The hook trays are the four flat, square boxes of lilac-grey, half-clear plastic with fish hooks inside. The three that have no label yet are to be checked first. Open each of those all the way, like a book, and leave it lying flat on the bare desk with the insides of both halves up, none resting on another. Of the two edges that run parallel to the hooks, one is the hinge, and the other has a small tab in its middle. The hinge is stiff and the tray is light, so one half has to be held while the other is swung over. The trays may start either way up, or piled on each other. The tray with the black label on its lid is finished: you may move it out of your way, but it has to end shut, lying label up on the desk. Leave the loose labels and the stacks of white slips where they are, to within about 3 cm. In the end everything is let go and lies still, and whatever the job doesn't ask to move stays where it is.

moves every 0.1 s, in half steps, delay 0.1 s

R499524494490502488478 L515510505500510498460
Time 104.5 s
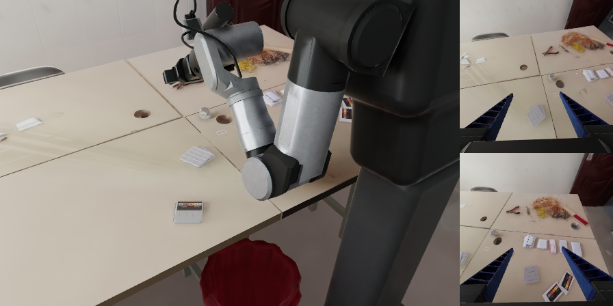C539 R569623540444556560574503567104e635620458 L478625481466559574591501541103e526621385

R498548487480504474478 L531522510502520498460
R491560482474502473487e493486564 L535534506500522500460e475490445
R491566480474502475500e501482563 L541538507500522500460e466486441
R498542489485502483500 L526526503498514500460
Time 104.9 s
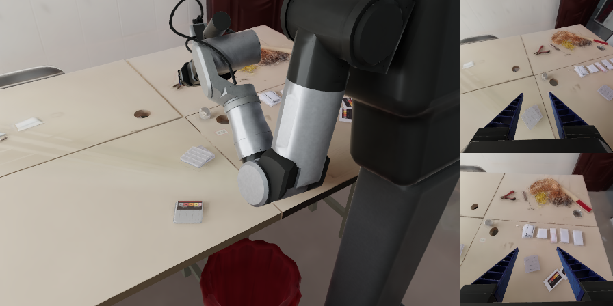C539 R568633537455573552577501564083e632618466 L485629483477557579596500528050e524620379

R494542489482502485500 L528526505498514500460
R497560485475504479500e492482547 L537528511500518500473
R494544489482502487500e510482546 L528524505500512500490e480488474
R499544492484502485500 L528524505500514500500e474486473
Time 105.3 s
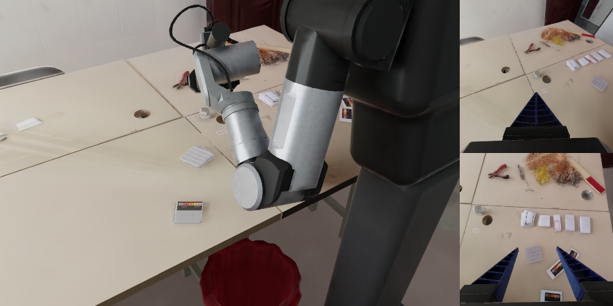C539 R568643534466584542578501562083e631616473 L491634484486557581598500517000e522619374

R497560485477504480500 L539530509500520500500
R496542487482502485500e492482535 L526524505500512500500
R496542487482502487500e497478542 L526524505500514500500
R500558488477502480500 L537530509500520500500
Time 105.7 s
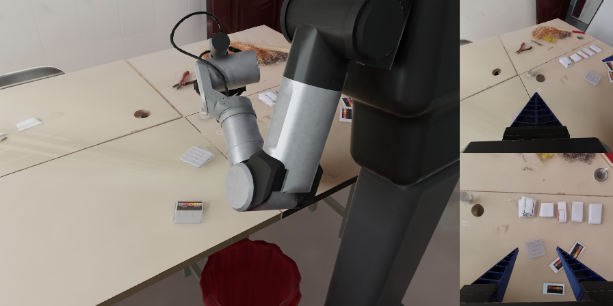C539 R567653531476592530580501560083e628612480 L497638486494556582600500507000e519617370

R498544489482502485500 L526526505498512500500
R496544487480504486500 L527524507500514500500
R497560483473504481500e471468539 L537530511500520500500
R498544487482502487500e487470540 L525524507498512500500
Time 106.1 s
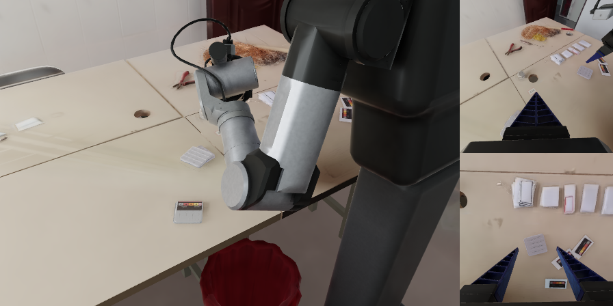C539 R567663528488598516581501559083e623609485 L504643488504556583600500494000e518616369

R505542497484502485500 L525522507500514500500
R499560486475504481500 L537526511502520500500
R496542487482504487500 L525524507500512500500
R501514494493548495500e490486512 L527524507500514498500
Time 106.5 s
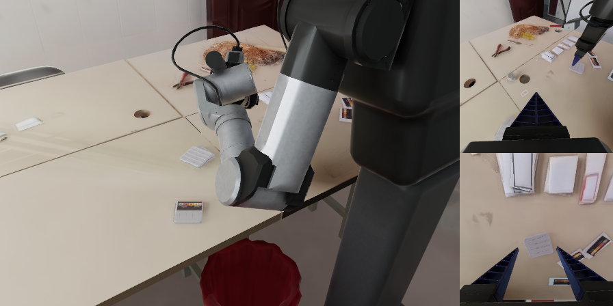C539 R567673526499600502582500557083e617603490 L510648489514556582599500483000e515615370

R500500500498594500500e505498505 L539528511500520500500
R503498507500606498500 L543536512500522500500
R500502500500608500500 L547534512502524500500
R497502493500608502500 L543538512500522500500
